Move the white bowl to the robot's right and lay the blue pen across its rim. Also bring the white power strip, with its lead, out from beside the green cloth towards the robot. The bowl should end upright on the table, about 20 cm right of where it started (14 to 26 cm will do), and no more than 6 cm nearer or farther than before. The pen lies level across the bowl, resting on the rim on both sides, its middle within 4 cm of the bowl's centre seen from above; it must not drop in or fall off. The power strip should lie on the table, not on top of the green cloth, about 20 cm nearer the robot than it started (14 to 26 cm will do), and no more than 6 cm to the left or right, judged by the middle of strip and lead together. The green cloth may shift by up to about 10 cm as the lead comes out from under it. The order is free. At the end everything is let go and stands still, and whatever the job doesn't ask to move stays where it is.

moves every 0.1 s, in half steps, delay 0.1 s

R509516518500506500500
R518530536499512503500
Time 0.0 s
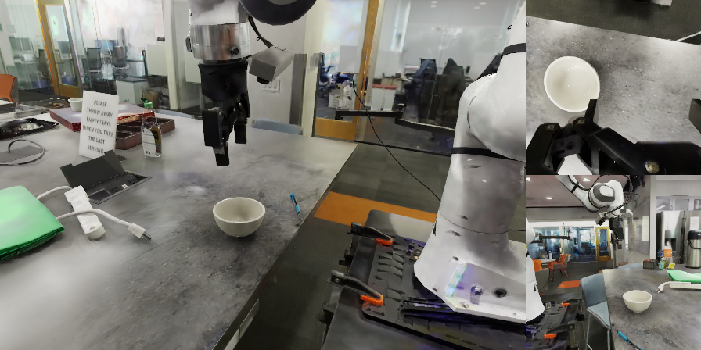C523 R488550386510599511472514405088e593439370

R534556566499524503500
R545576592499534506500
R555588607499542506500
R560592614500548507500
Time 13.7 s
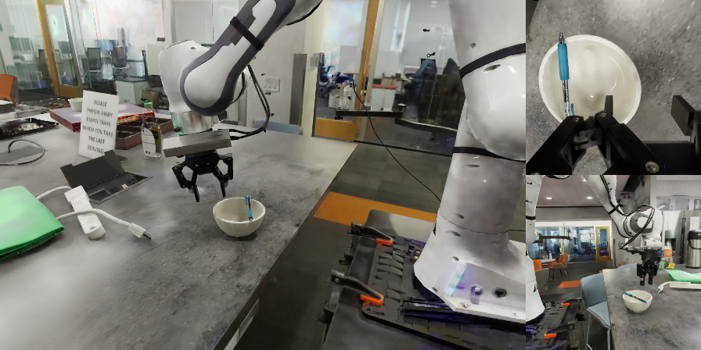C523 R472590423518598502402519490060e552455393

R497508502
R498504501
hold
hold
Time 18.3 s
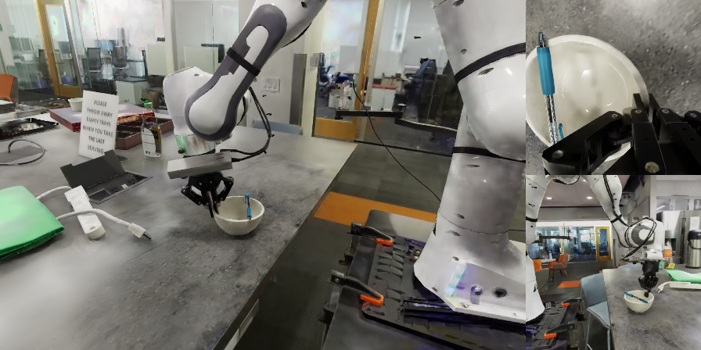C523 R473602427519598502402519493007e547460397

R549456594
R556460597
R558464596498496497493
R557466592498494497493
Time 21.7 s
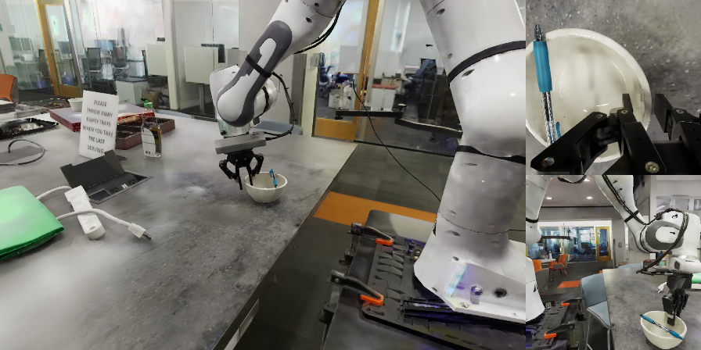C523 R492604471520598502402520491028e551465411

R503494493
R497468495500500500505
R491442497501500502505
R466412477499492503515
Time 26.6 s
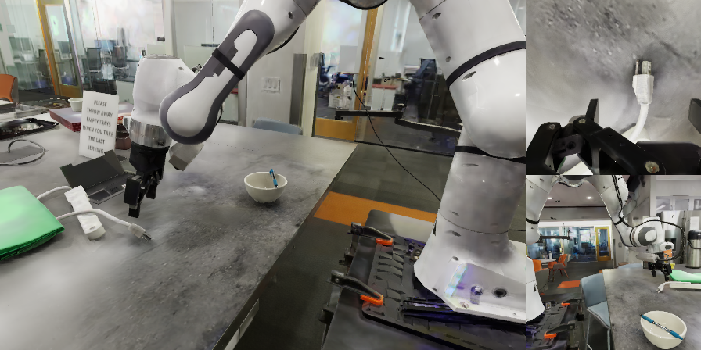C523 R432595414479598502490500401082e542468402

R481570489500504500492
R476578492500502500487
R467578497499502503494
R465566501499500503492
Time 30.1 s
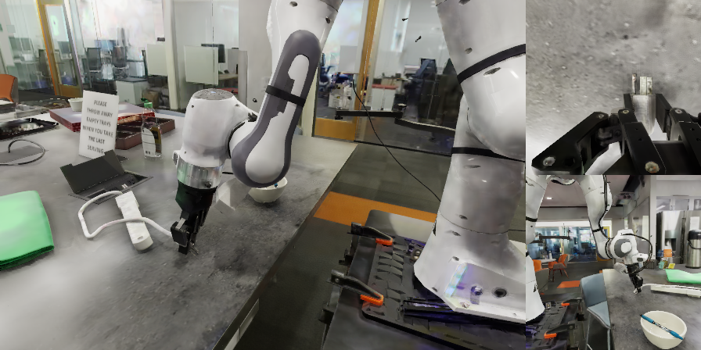C523 R464608396481598506471500404027e547459389

R585494476
R558490484
R541486490
R535486492
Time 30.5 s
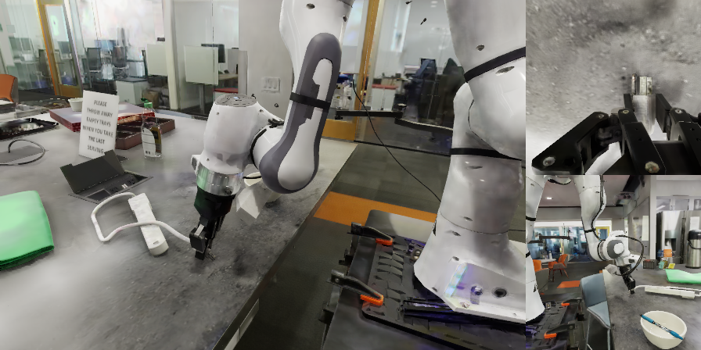C523 R471609394479598507470500404027e548456386

R533486493
R533486493
R533486493
R529486493
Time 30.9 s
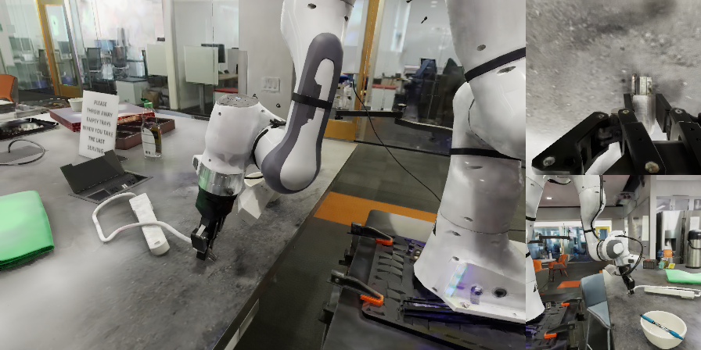C523 R472609394480598507470500405026e549456385

R520486494
R509488499
R498490501
R492494503
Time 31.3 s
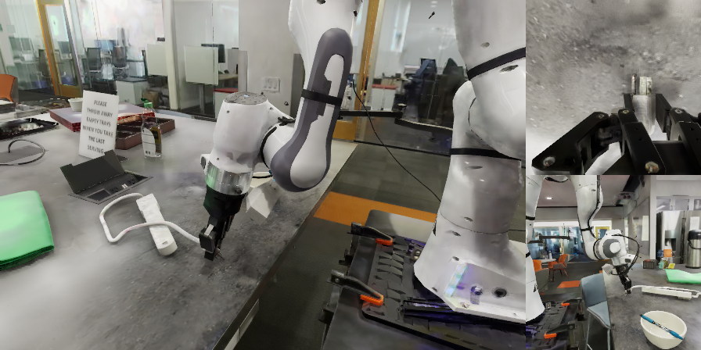C523 R476608393481598506469500405026e551454385

R491498504
R492500503
R492502503
R492502503
R492502503
R492502503
R494502502
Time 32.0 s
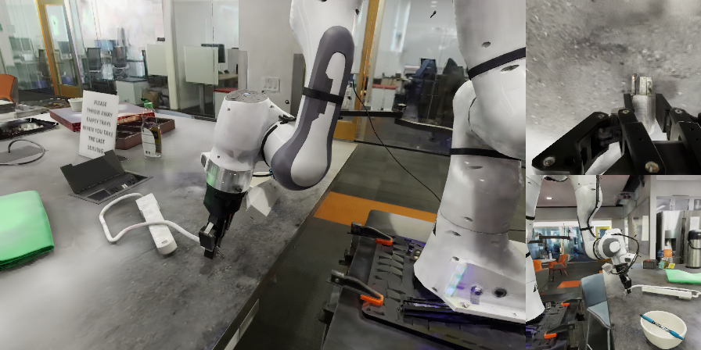C523 R475607393480598506469500405026e552454385

R497504502
R498504501
R500506500
R500506500
R500506500
R500506500
R502506499
R502504499
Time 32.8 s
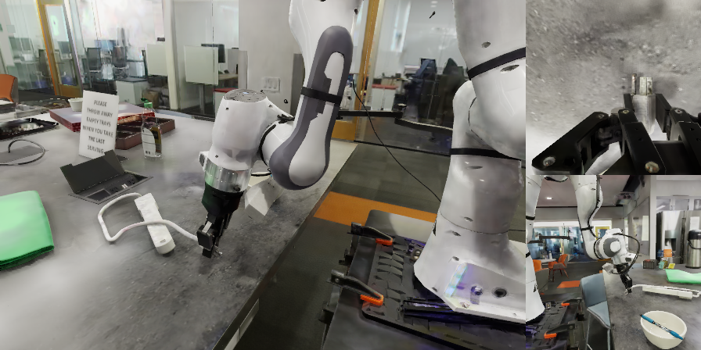C523 R475607393480598507469500405026e552454385

hold
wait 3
R502506499
R502512499
R502512499500498500519
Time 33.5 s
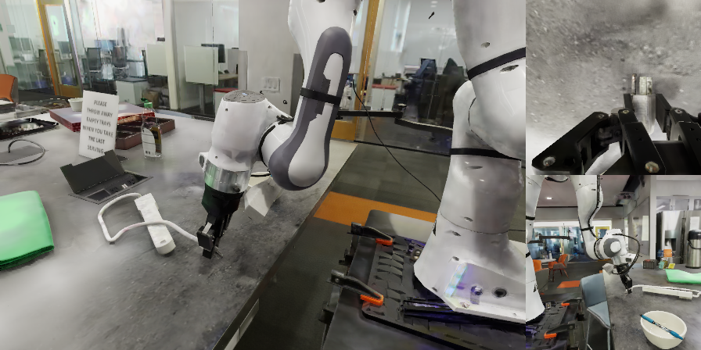C523 R475607393480598507469500405026e551454385

R502510499500498500519
R502506499500498500519
R500504500498500501512
hold
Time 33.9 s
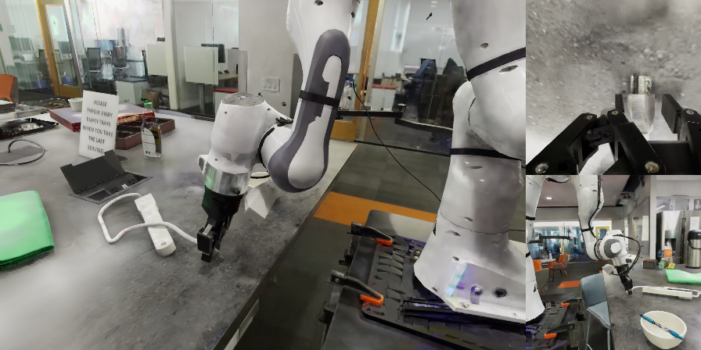C523 R475609393481598507470501405046e550455385

hold
hold
hold
hold
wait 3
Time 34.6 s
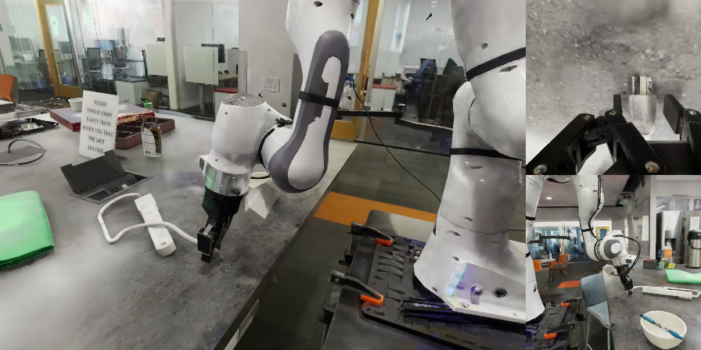C523 R475609393481598506470500405046e550455385

R504474495
R510448493
R519408492502500499510
R531374497503500498510
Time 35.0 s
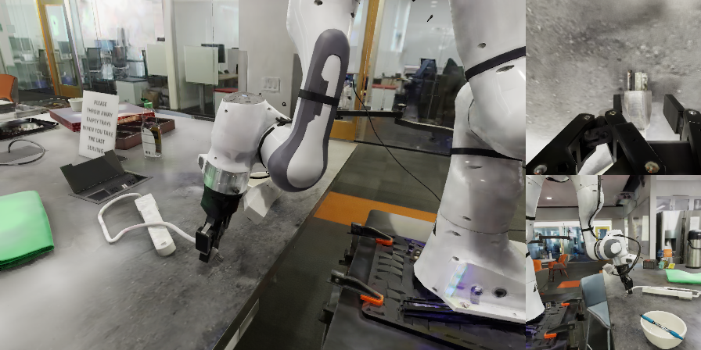C523 R473606392479598504470498405048e554453386

R542356499505500497525
R549350499505500497517
R550374501505500497531
R549400499504500495522
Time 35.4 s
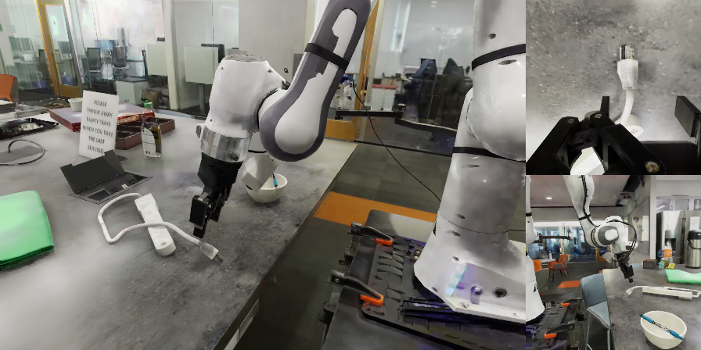C523 R474587392478597505470498405075e567446382

R545438499504500495513
R538468499
R532486501
R529496500
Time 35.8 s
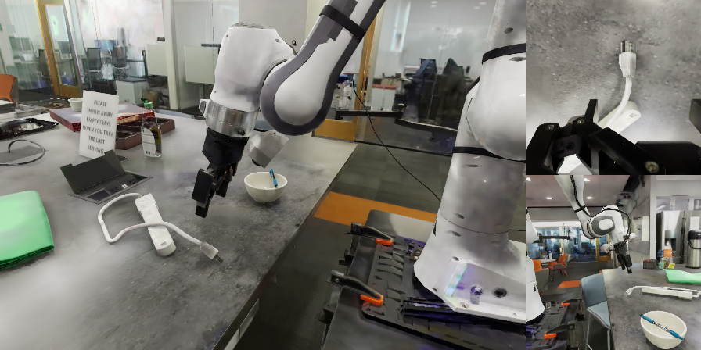C523 R476580392478597506470499405088e576442378

R524496501
R522494500
R518492498
R513490499
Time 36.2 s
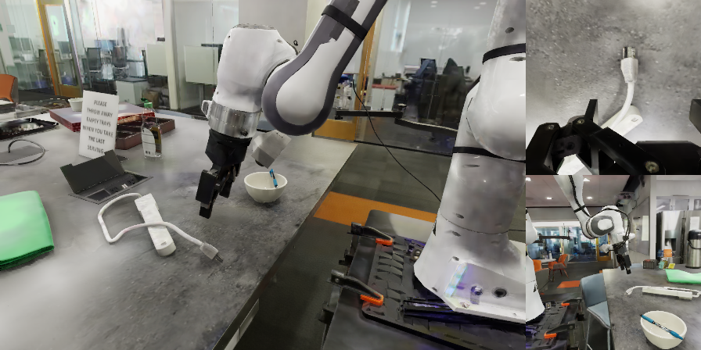C523 R478580392480598506470500405088e577442377

R509492499
R504496500
hold
hold
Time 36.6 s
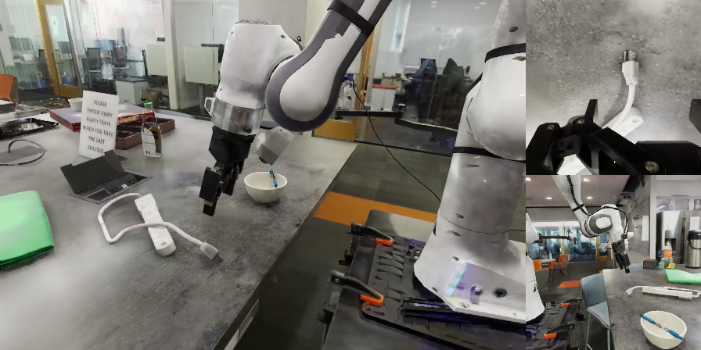C523 R479579392480598507470500405088e579441376

R497504499
R494504499
R494504499
R494504499
R494504499
R494504499
R494504499
R494504499
R494502499
R494500499
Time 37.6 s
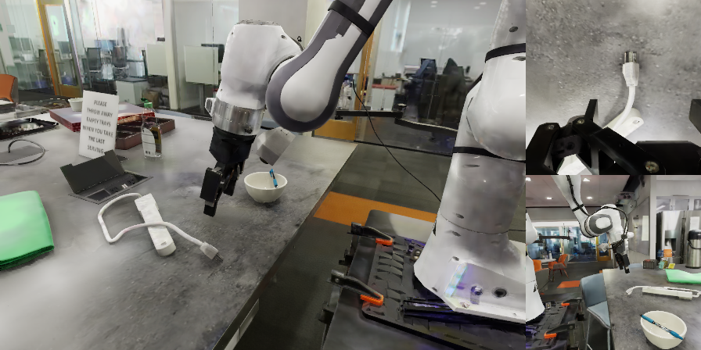C523 R480579392481598506470500405088e579441376

R494500499
R496500500
hold
hold
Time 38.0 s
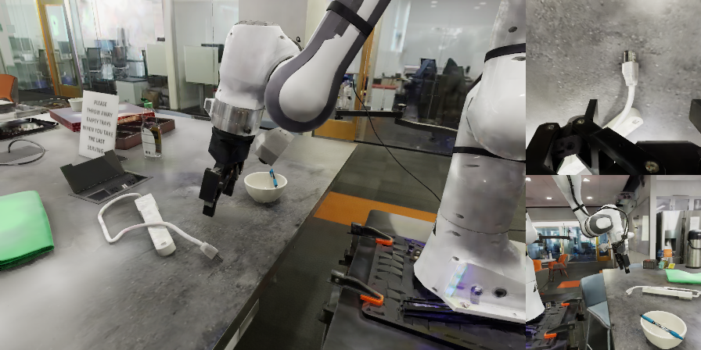C523 R479579392481598506470500405088e579441376

hold
hold
hold
hold
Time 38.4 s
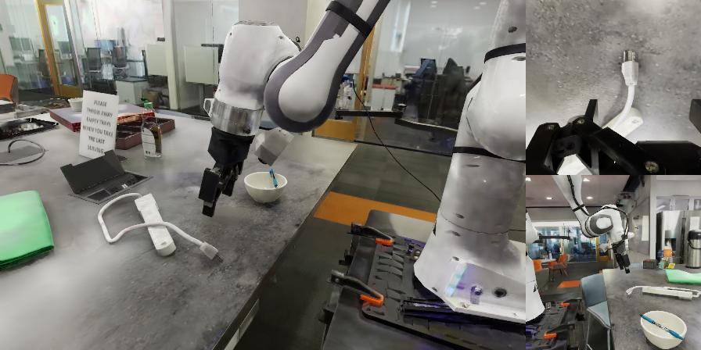C523 R479579392481598506470500405088e579441376

hold
hold
hold
hold
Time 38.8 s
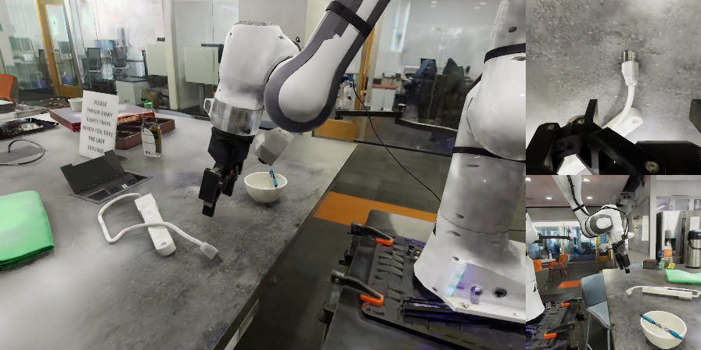C523 R479579392480598506470500405088e579441376

hold
hold
hold
hold
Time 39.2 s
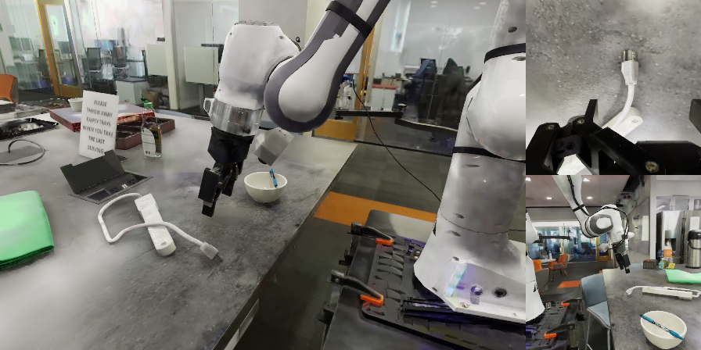C523 R479579392480598506470500405088e579441376

done
